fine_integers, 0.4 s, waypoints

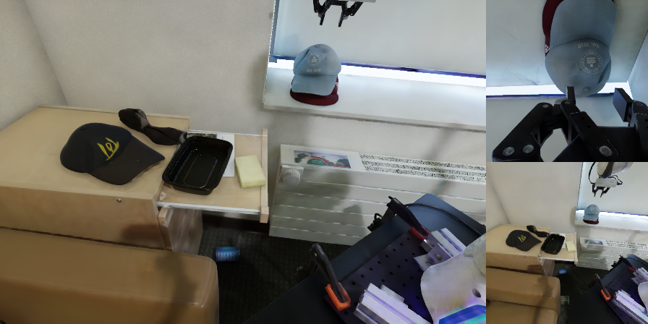R 655 -316 267, 37 -38 -85, 71 70 -1, 47. Camera 64 394 418, 63 -45 -63, -54 -84 5
65473,-31646,26729,10049,24081,-3008,4678

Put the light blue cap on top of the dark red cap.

65642,-31721,26768,9971,24029,-2969,4711
